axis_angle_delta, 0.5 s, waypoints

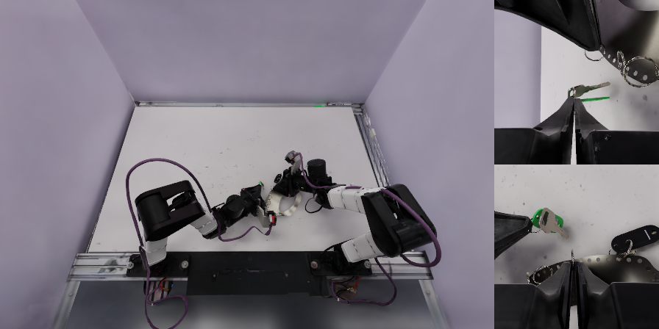R 274 -108 47, 43 75 -50, 64 -64 -42, 2. L 262 -41 62, 61 -75 -27, -42 -2 -91, 3. Camera -110 11 854, 52 -1 -86, -1 -100 0

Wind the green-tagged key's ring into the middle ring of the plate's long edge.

right position: 0.0 0.0 -1.0; rotation: -0.62 0.33 -0.71 0.2; gripper: 0.0
left position: 0.4 2.4 1.2; rotation: -0.71 0.70 0.06 25.7; gripper: 0.0
